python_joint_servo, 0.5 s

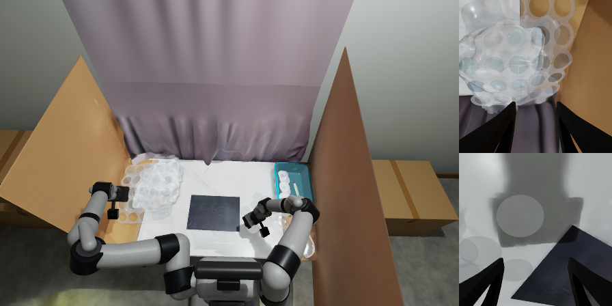R joints -78 26 -119 -82 -70 -23 -4, 332 -130 72, 2 18 -98, -50 85 14, 64. L joints -12 120 -15 -112 -80 -44 7, 375 498 308, 34 9 -94, -2 100 9, 40. Camera -103 13 1387, 56 -2 -83, 0 -100 2
right.servo_j([-1.364, 0.452, -2.085, -1.425, -1.222, -0.408, -0.068])
right.gripper.move(0.064)
left.servo_j([-0.217, 2.089, -0.258, -1.960, -1.397, -0.761, 0.122])
left.gripper.move(0.040)

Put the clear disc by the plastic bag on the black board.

right.servo_j([-1.321, 0.561, -2.110, -1.426, -1.413, -0.414, -0.032])
right.gripper.move(0.066)
left.servo_j([-0.237, 2.066, -0.270, -1.961, -1.401, -0.770, 0.105])
